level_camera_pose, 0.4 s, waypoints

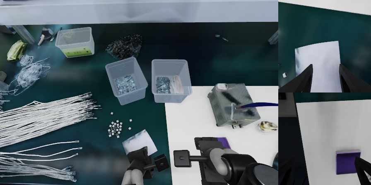R 189 520 25, -2 100 -5, 4 5 100, 89. L 11 635 71, 33 75 57, 35 47 -81, 40. Camera 669, -3 87 49, 100 3 0
R547630256498600495504505600089 L503659268533575557535547419040

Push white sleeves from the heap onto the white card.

L504653267524586545536535414041
